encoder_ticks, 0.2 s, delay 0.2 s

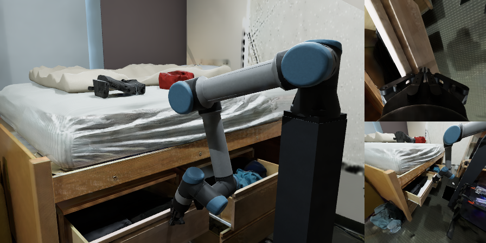R joints -154 17 88 -222 -96 122, 406 317 -505, 44 10 -89, -89 15 -43, 2. Camera -623 848 203, 85 -48 -22, -49 -87 0
293,2241,3052,-473,953,3433,2

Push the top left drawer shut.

265,2287,2850,-442,950,3397,1
